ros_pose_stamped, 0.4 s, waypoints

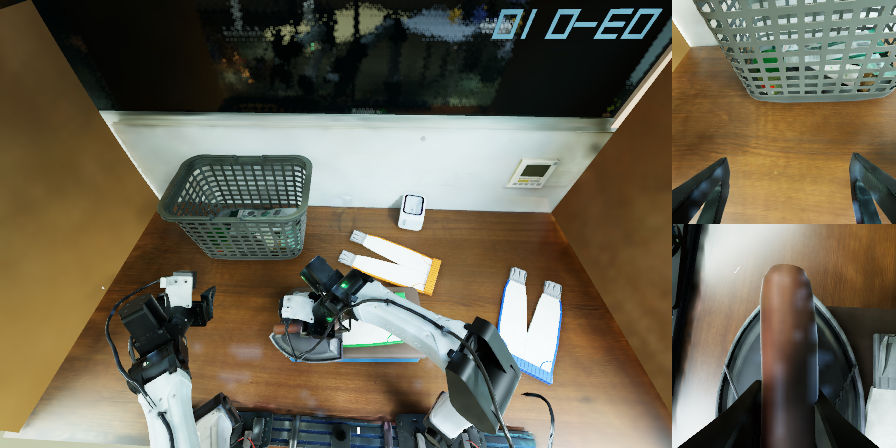R 199 71 150, -5 51 -86, 100 4 -4, 29. L 266 342 216, 88 8 -47, 4 -100 -9, 74. Camera -63 -19 862, 65 2 -76, 1 -100 -2
right_pose: {position: {x: 0.1994, y: 0.0710, z: 0.1499}, orientation: {x: -0.671, y: -0.692, z: -0.169, w: 0.204}}
right_gripper: {position: 0.0288}
left_pose: {position: {x: 0.2659, y: 0.3420, z: 0.2164}, orientation: {x: -0.857, y: 0.006, z: -0.514, w: 0.049}}
left_gripper: {position: 0.0737}

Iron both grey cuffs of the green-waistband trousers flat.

right_pose: {position: {x: 0.2082, y: 0.1033, z: 0.1421}, orientation: {x: -0.686, y: -0.683, z: -0.168, w: 0.185}}
right_gripper: {position: 0.0000}
left_pose: {position: {x: 0.2654, y: 0.3417, z: 0.2165}, orientation: {x: -0.853, y: 0.008, z: -0.519, w: 0.053}}
left_gripper: {position: 0.0724}
